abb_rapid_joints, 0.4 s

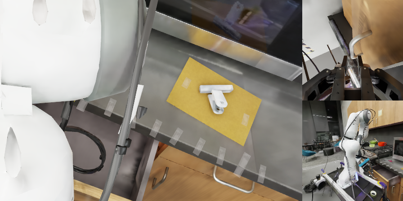R joints -7 20 10 -168 -96 127 49, 191 -134 75, 1 -76 -65, 81 -38 46, 24. Camera 3 2 1008, 39 -33 -86, -13 -95 30
MoveAbsJ [-6.8,20.3,9.9,-168.2,-96.3,127.4,49.0], vmax, fine, tool0;
g_MoveTo 23.9;

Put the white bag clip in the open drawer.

MoveAbsJ [-14.6,0.1,8.0,-171.6,-70.6,138.2,-0.7], vmax, fine, tool0;
g_MoveTo 28.0;
